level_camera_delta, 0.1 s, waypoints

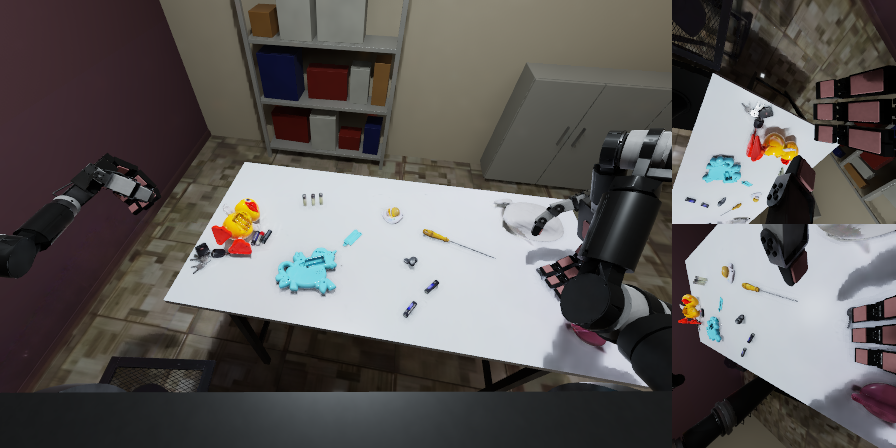R 548 639 450, -8 78 62, 0 62 -78, 103, tips -35 86 166, 25 190 211, 23 220 189, 26 242 161. L -479 538 531, 75 3 66, 46 -73 -49, 50, tips -24 -98 157, -28 -149 164, -33 -170 139, -32 -188 111. Base. Camera 738, 0 77 64, 100 0 0

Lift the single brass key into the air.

R505500495500491500499t500500500i501501501m501500500r499500500 L500499500500500500498t500500500i500500500m500500500r500500500 B500500500
